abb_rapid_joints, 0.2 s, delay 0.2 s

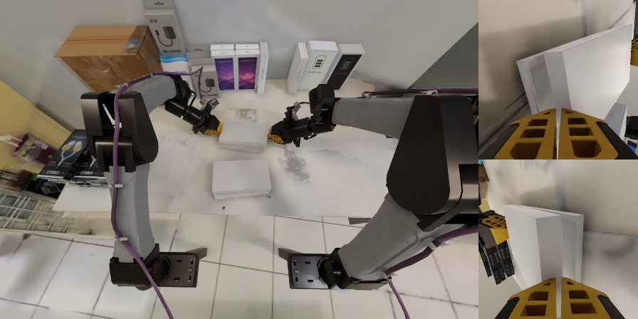R joints 1 117 73 -31 -51 25, 402 -97 57, 16 78 -61, -22 -57 -79, 0. L joints -1 146 119 -77 53 20, 437 88 39, -17 -80 -58, -17 -56 81, 0. Camera 84 3 525, 43 2 -90, 1 -100 -2
T_ROB_R: MoveAbsJ [0.7,116.6,73.3,-31.3,-50.7,25.2], vmax, fine, tool0;
T_ROB_R: g_MoveTo 0.0;
T_ROB_L: MoveAbsJ [-1.3,145.8,118.9,-77.3,53.2,20.5], vmax, fine, tool0;
T_ROB_L: g_MoveTo 0.0;

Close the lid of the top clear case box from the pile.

T_ROB_R: MoveAbsJ [1.0,116.6,73.1,-31.0,-50.8,25.3], vmax, fine, tool0;
T_ROB_L: MoveAbsJ [-1.4,145.8,118.9,-77.2,53.3,20.5], vmax, fine, tool0;
